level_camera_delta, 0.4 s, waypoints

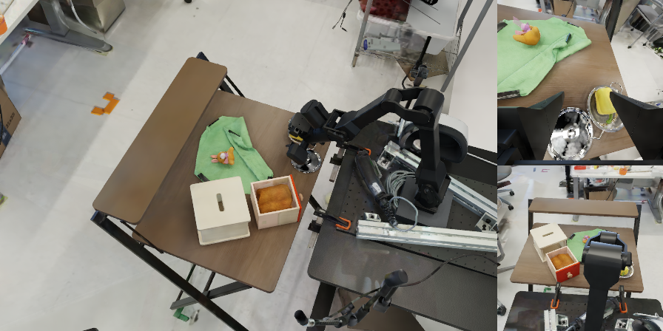R 144 1217 892, -51 74 44, 45 -21 87, 71. Camera 1297, 0 84 54, 100 0 0

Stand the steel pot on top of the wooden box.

R520501504502504501499
